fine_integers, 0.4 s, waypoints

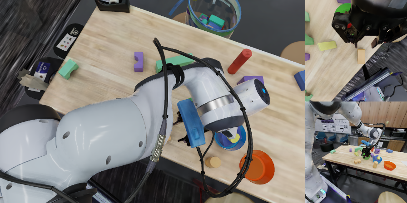R 437 -230 86, -40 35 -85, -66 -75 0, 58. Camera 274 -230 876, 25 17 -95, 55 -83 0
43689,-22999,8647,-26650,10092,7622,5818

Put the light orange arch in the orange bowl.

41162,-20329,2139,-26628,10083,7660,5839
